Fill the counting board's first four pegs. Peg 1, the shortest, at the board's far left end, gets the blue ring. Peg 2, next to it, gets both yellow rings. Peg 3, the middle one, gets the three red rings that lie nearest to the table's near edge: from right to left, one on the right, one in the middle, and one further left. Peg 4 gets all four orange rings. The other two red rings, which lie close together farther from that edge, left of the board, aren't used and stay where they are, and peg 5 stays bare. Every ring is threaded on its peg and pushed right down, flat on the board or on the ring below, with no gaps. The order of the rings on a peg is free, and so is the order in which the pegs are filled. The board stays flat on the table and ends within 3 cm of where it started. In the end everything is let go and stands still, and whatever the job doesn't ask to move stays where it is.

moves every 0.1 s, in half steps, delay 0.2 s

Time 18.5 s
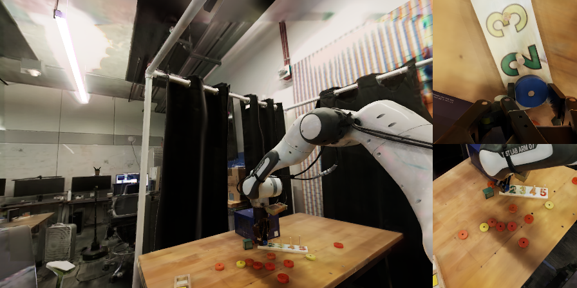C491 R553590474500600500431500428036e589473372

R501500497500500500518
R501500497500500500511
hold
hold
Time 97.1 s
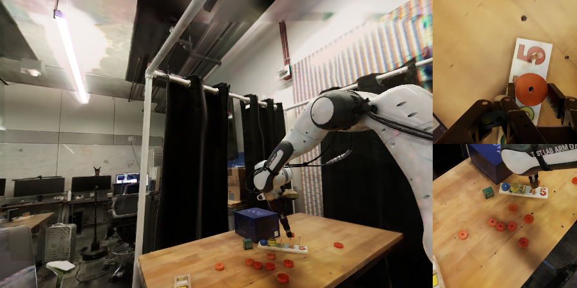C491 R581578463529596493475501403035e594464363

R498494494
R499496496
hold
hold
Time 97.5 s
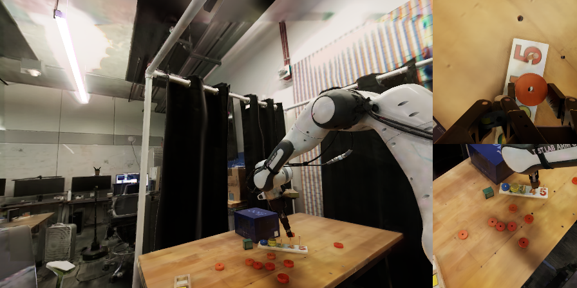C491 R581578462527596492475499403035e594464362

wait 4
R497506505
R496510508
R496510508
R496510508
R496510508
R496510508
R496510508
R499508509
R497506509
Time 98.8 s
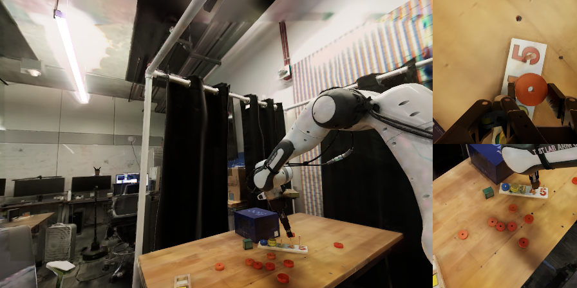C491 R581578461527596492475499403035e594464362

R497502511
R497500509
R499498509
R499498504
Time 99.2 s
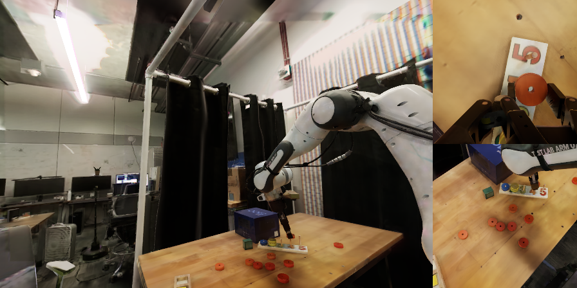C491 R581579462527596492476499403035e594464363

hold
hold
hold
hold
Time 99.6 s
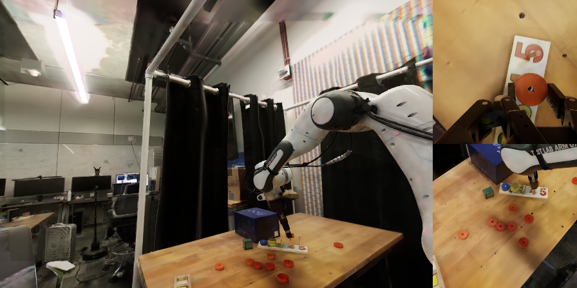C491 R580579463527596492476499403035e594464363

R502504499
R501506502
R501510502
R501512502
R502520499
R501524497
R503530497
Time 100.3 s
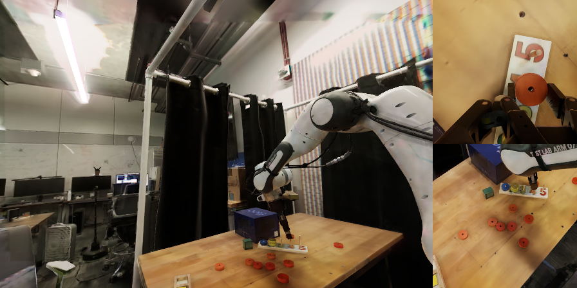C491 R580580463527596492476499403035e594465364

R503532495
R505530494
R505528494
R506522494
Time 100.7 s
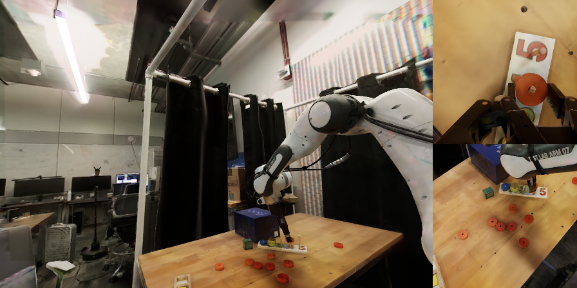C491 R580584463527596492475499403035e593466365

R506520494
R508520493
R508520491
R508516491
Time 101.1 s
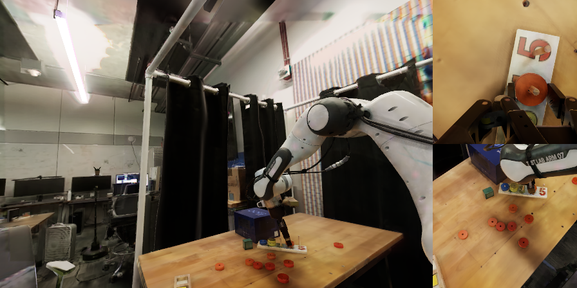C491 R580587463527596492475499403035e593467367

R508510491
R508504491
R508502493
R508502493
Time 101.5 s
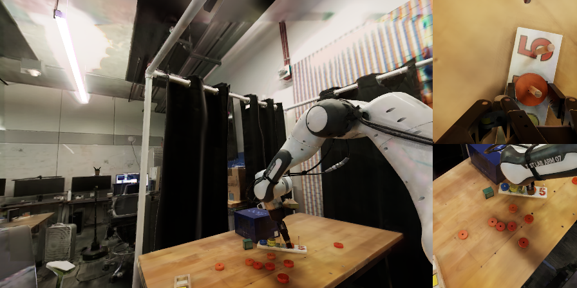C491 R580589463527596492475499403035e593468368

R508502491
R508502491
R508502491
R508502491
R508502491
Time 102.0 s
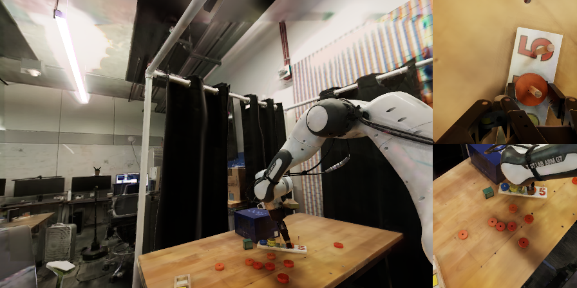C491 R580589463527596492475499403035e593468368

R505502494
R503502495
hold
hold
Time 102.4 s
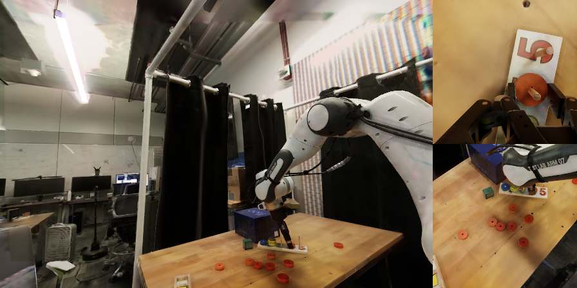C491 R581589463527596493475500403035e593467367

hold
R499502498499500498519
R499502498499500498519
R499502498499500498519
R498500501500500500511
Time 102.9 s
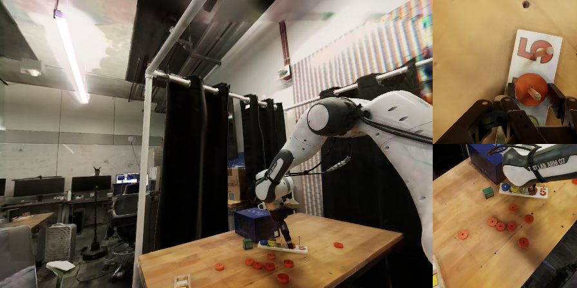C491 R581590462527596493475500403039e593467367

R495496506
R495494506
R495494506
R495494506
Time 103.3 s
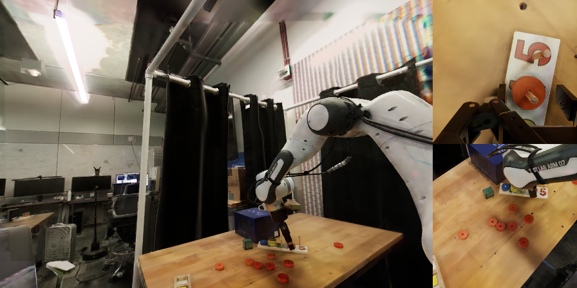C491 R581590461528596492475499403054e593467367

R495494506
R495494506
R495496506
R495496506
R498482507
R498470507
R497440499501504504500
R496412489502506508500
R485412459502510514500
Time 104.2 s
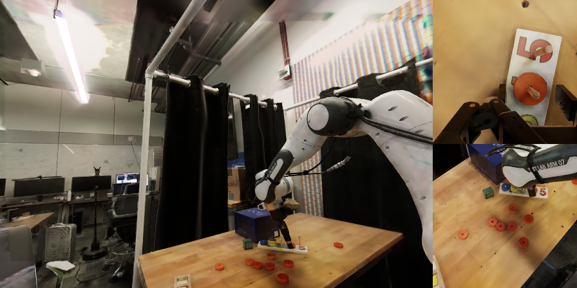C491 R580589463528596494476500403054e593467366

R473420433502512520500
R469442415502512520500
R466474399502512520500
R462500392503512522500
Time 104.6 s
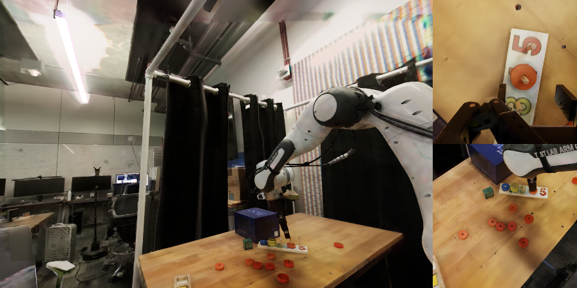C491 R578578461522597496471502404054e595462360

R463518396505512522500
R465524402505512522500
R470522411506512519500
R473516422505512517500
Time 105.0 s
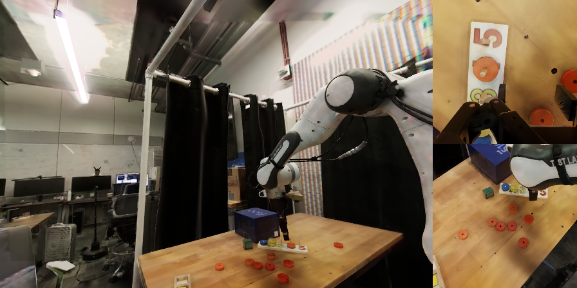C491 R572577449513599496466500406054e597457350

R481508439504510513500
R484506448504508511500
R486504456505506509500
R486504462505506509500
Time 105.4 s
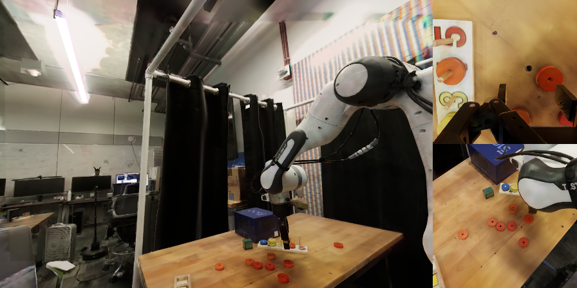C491 R569580440506600497462500407054e599454344

R487504464502506508500
R488502468502506508500
R490500474502504508500
R491502478502504506500
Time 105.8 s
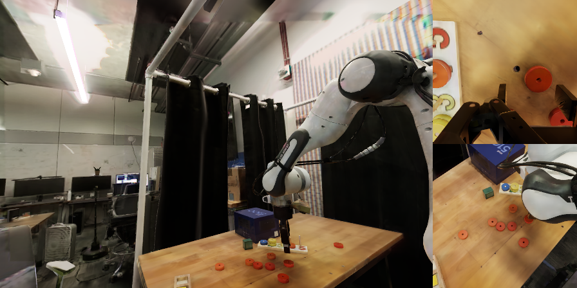C491 R567582436503600499460500408054e599454342

R491504478
R491504480
R493502483
R493498485
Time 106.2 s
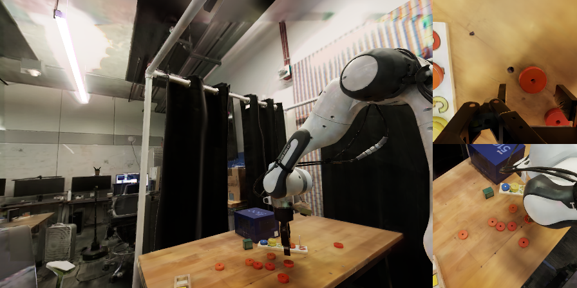C491 R566583434502600499459500409054e599453341

R494496489
R494496489
R494494489
R497494490
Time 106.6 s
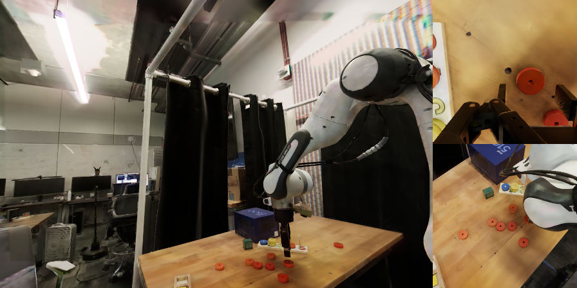C491 R566584433502600499459500409054e599453340

R500496492
R503496497
hold
R504500501
